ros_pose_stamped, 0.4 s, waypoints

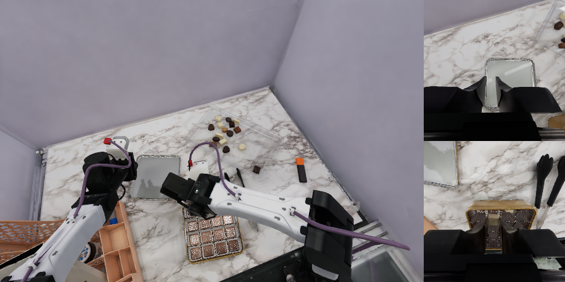R 288 -30 79, 34 -6 -94, -17 -99 0, 24. L 516 169 97, 80 -29 -53, -35 -94 0, 26. Camera 125 -10 756, 50 -17 -85, -34 -94 -1
right_pose: {position: {x: 0.2879, y: -0.0302, z: 0.0793}, orientation: {x: 0.981, y: -0.084, z: 0.172, w: 0.016}}
right_gripper: {position: 0.0241}
left_pose: {position: {x: 0.5161, y: 0.1691, z: 0.0966}, orientation: {x: 0.860, y: -0.155, z: 0.478, w: 0.084}}
left_gripper: {position: 0.0261}

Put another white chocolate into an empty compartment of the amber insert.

right_pose: {position: {x: 0.2877, y: -0.0296, z: 0.0630}, orientation: {x: 0.982, y: -0.083, z: 0.170, w: 0.016}}
right_gripper: {position: 0.0000}
left_pose: {position: {x: 0.5162, y: 0.1690, z: 0.0968}, orientation: {x: 0.860, y: -0.155, z: 0.478, w: 0.084}}
left_gripper: {position: 0.0264}
